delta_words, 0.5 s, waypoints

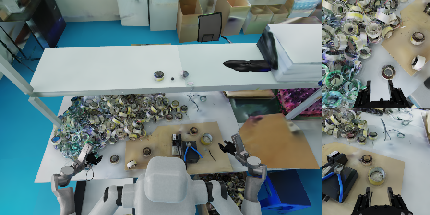R 427 1084 419, -32 61 72, 91 -1 41, 39. L -396 1102 342, 33 72 61, 85 6 -53, 38. Camera 1307, 1 84 54, 100 -1 0

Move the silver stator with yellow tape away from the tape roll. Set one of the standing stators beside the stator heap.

R left 92 down 70 away 97 tipnear 6 ccw 4 tipright 3 close 1 L right 50 down 87 away 4 tipnear 17 cw 23 tipleft 16 close 1
